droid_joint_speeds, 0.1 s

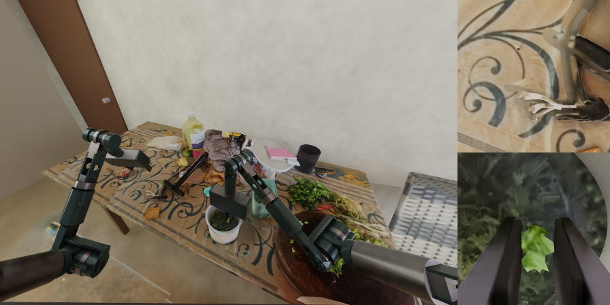R joints -50 107 55 -75 12 116 69, 468 -14 73, 0 0 -100, -45 -89 0, 14. L joints -122 -87 104 -106 -6 109 -12, 652 407 179, 47 -3 -88, -7 -100 0, 80. Torso joints 112. Base. Camera 100 -2 673, 81 -1 -58, 0 -100 2

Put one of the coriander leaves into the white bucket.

[0.00, 0.00, 0.00, 0.00, 0.00, 0.00, 0.00, 0.63, 0.00, 0.00, 0.00, 0.00, 0.00, 0.00, 0.00, 0.00, 0.000, 0.000, 0.000, 0.00]
